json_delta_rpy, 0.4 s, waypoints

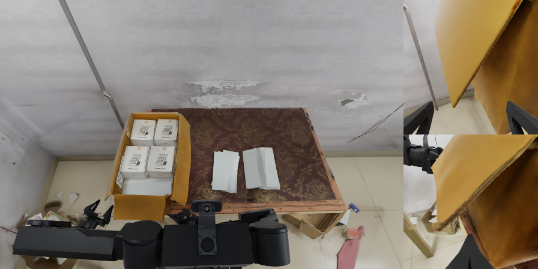R 185 161 139, 36 92 -17, 93 -36 1, 0. L 245 492 134, 92 -36 -18, -37 -93 0, 75. Camera -105 36 1309, 55 -3 -83, -2 -100 2

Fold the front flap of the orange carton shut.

{"right": {"position": {"x": 10.1, "y": 26.1, "z": -4.4}, "rotation": {"roll": 0.0, "pitch": -0.1, "yaw": -0.3}}, "left": {"position": {"x": 0.3, "y": 0.2, "z": -0.2}, "rotation": {"roll": 0.1, "pitch": -0.1, "yaw": -0.1}, "grip": 0.00}}
